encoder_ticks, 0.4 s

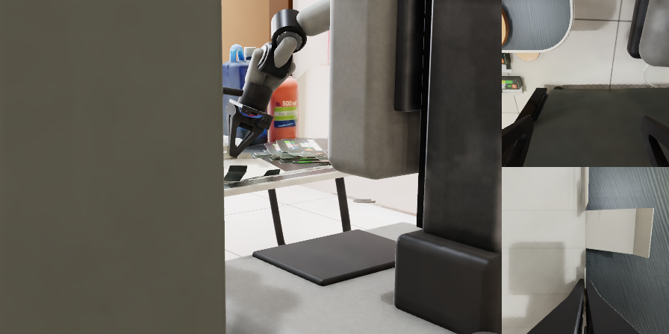R joints -47 31 -63 -74 17 32 -39, 515 -107 29, 15 34 -93, 95 -31 4, 2. L joints -55 74 -75 -141 -8 59 -57, 309 204 153, 3 4 -100, -100 -4 -3, 89. Camera -611 626 247, 81 -56 -18, -57 -82 0
1509,2398,1336,1201,2236,2417,1601,2,1424,2892,1192,449,1960,2721,1404,89

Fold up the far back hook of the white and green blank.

1527,2383,1347,1193,2270,2471,1656,0,1424,2892,1192,449,1960,2721,1404,89
